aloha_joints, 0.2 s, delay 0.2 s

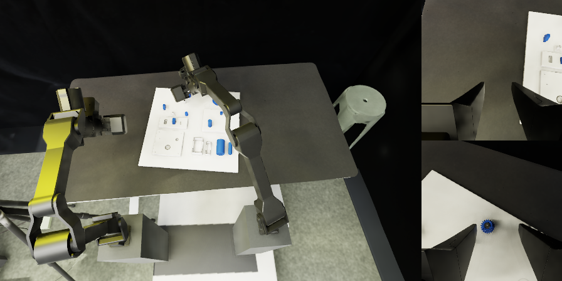R joints 23 138 119 -35 0 0, 561 -16 59, 54 22 -81, 39 -92 1, 49. L joints 6 73 65 -47 3 5, 330 277 182, 57 0 -82, 1 -100 0, 32. Camera -115 -49 865, 47 -3 -88, -8 -100 0
[0.107, 1.281, 1.134, -0.824, 0.060, 0.085, 0.37, 0.403, 2.414, 2.082, -0.612, 0.009, -0.003, 0.57]

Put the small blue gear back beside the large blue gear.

[0.107, 1.281, 1.134, -0.824, 0.060, 0.085, 0.37, 0.416, 2.458, 2.135, -0.622, 0.002, 0.003, 0.57]
